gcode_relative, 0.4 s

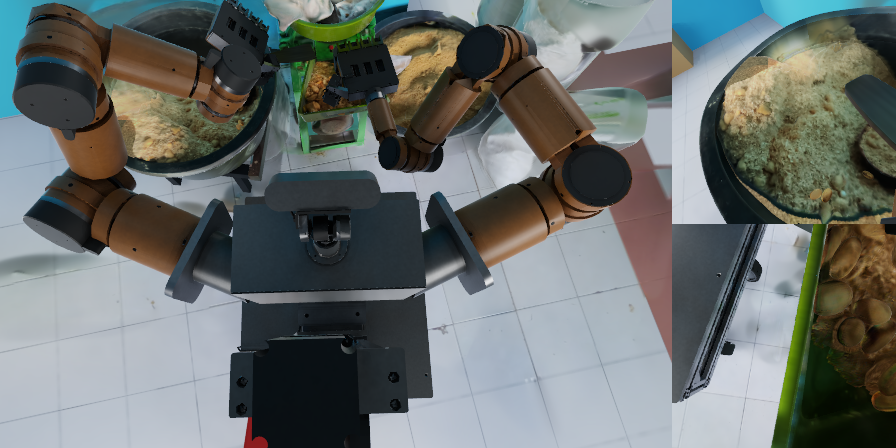R 422 -37 620, 3 28 -96, -91 40 9, 29, tips -97 -80 143, -93 -108 142, -68 -124 139, -37 -90 42, -19 -109 34. L 467 231 665, -8 48 -88, 93 36 11, 24, tips -94 79 144, -99 116 143, -61 115 140, -37 91 42, -18 109 36. Camera -221 -20 1591, 25 0 -97, -3 -100 -1

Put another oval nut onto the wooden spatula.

T1 G91 G1 X0.9 Y-6.5 Z-2.4 A-1.9 B2.9 C4.2 S28.3
T2 G91 G1 X-2.8 Y1.1 Z-0.6 A-0.4 B0.4 C-0.5 S23.0
